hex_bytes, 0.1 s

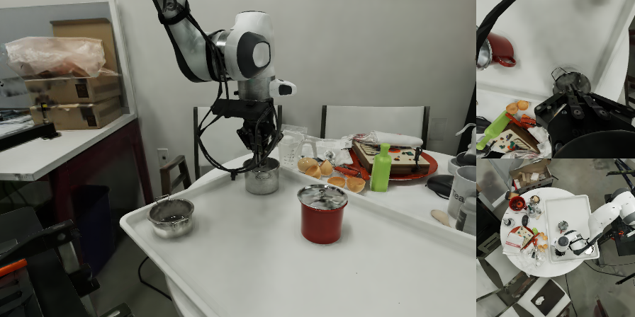R 39 321 727, 2 100 0, -79 1 62, 3. Camera 403, -2 39 92, 100 6 0

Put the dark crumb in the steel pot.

7FE80183D8077FD804FFF
